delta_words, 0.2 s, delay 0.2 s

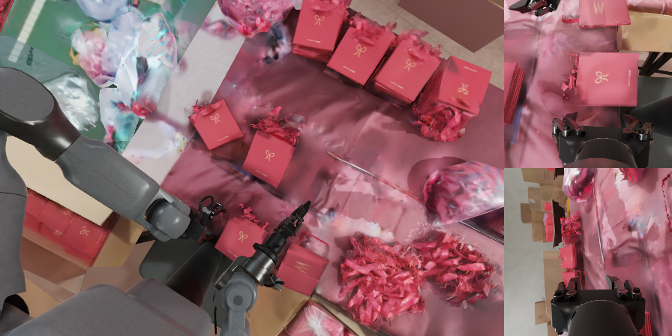R 155 813 -37, 63 35 70, -22 94 -27, 52. L -109 909 -100, 33 93 -15, -49 3 -87, 89. Camera 951, 0 100 9, 100 0 0

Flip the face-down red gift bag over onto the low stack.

R right 32 up 2 near 59 tipaway 1 cw 7 open 1 L left 16 up 43 away 43 tipaway 1 cw 3 tipleft 1
